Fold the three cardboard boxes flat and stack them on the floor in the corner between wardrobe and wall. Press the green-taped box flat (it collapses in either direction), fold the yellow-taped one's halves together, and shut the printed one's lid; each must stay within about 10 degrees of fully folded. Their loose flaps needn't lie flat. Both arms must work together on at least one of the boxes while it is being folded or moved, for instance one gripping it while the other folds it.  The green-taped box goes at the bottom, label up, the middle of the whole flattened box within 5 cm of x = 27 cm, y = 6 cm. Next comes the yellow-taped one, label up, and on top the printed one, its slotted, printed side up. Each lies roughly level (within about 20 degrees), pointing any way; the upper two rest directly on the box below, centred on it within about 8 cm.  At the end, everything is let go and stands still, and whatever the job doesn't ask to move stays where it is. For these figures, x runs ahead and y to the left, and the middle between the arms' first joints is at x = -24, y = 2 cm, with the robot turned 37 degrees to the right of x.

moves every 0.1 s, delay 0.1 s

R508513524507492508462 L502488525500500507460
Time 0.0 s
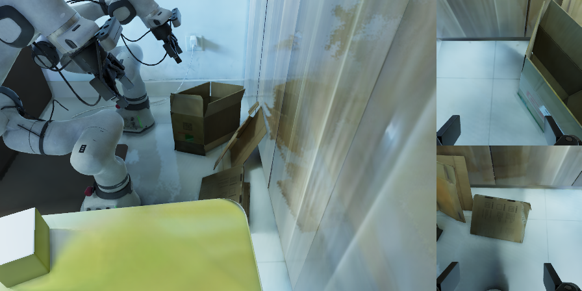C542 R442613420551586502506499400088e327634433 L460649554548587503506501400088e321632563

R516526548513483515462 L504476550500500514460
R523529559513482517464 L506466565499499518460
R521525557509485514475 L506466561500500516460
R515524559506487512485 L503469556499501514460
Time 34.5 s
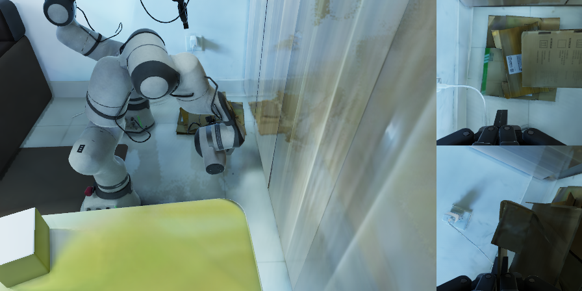C542 R495708536499508600538592493003e456595436 L464631594514599501505500400001e346595558

R500505566502497503497 L516553493504499502500
R501515552 L520566491505499503500
R503525537e522528520 L520563492505500503500
R502532519 L520562492505500503500
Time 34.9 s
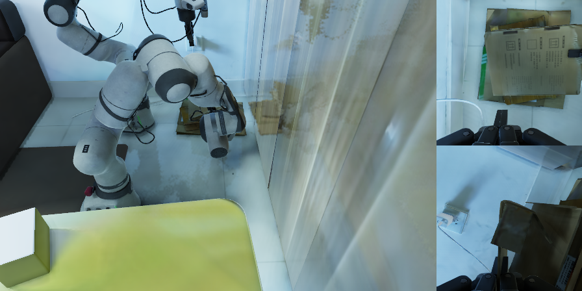C542 R494713558495506600536593496003e464604444 L471655591509599507505507400001e350593557

R501533512 L521563492505499503500
R502524505 L521563492504499503500
R502516502 L520562492504500503500
R501505500 L520562492505500503500
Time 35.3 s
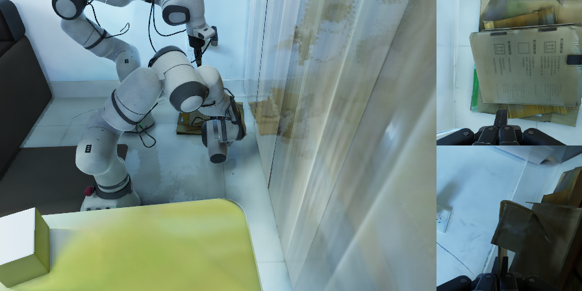C542 R495723561496506600536593496003e470613448 L479682588503599513505513401001e364585559

R501502501 L520562492505500503500
R500502500 L518552494504500502500
R500502500 L515541496503499501500
R500502500 L507518498
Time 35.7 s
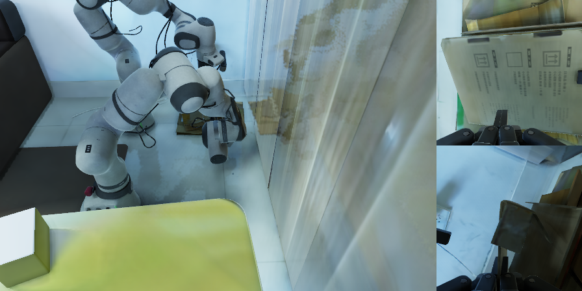C542 R495723561496506600536593496003e471613448 L485705585499598519505519402001e382578561

R500502500 L502503499
R500502500 L500496501
L499498501
hold
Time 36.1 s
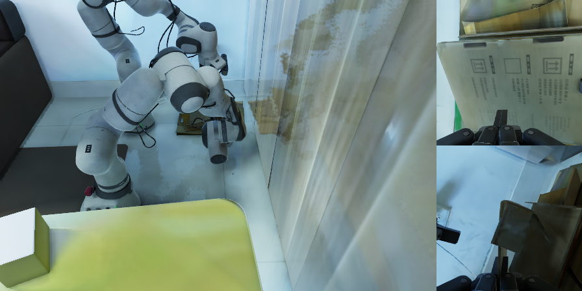C542 R495724561496506600536593496003e471613448 L486705585499598519505520402001e386578561

hold
hold
R500500500500500500533
R500500500500500500533
R500500501500499500531
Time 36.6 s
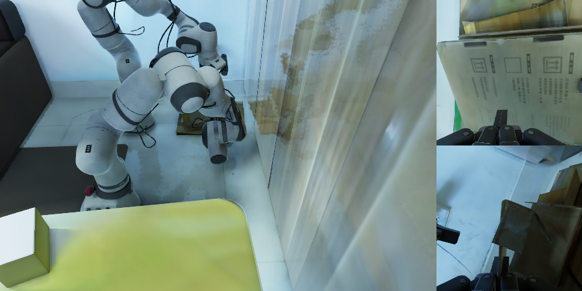C542 R495724561496506600536593495015e471614448 L486705585499598519505519402001e386578561

R499499501501499500521
R500499500501500501511
hold
hold
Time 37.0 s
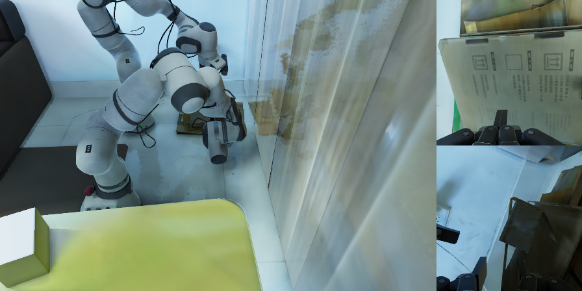C542 R495724561495506600535593496037e471614448 L486705585499598519505519402001e386578561

hold
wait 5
R500500495 L500501500
R500499490 L500502500
R501498474 L500517500
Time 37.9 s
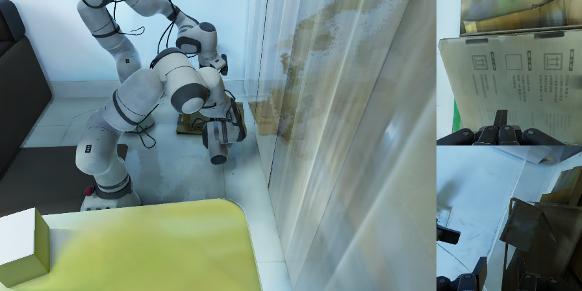C542 R495724559496506600535594496036e471613446 L486706585499598519505519402001e389577562

R501498462 L500533500
R502490455 L502546500
R501483457 L505546501
R500466459 L509538500
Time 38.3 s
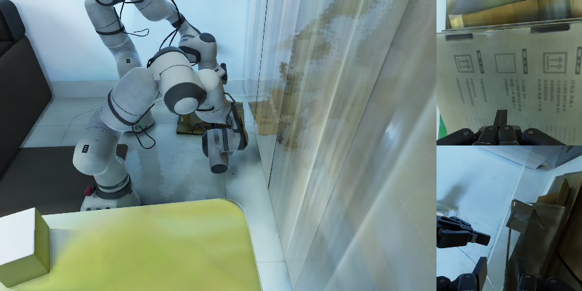C542 R496720542496505600535593496036e466606439 L486722584499598519505519402001e401577565

R499454459 L511532500
R499454463 L510524500
R499463469 L507521500
R499483486 L503512500
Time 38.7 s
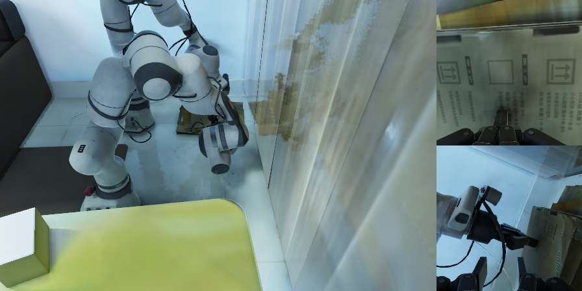C542 R497702527496506600536593496036e454594434 L489733584499598519505519402001e415579570

R499496496 L502506501
R499503502
R500502501
hold
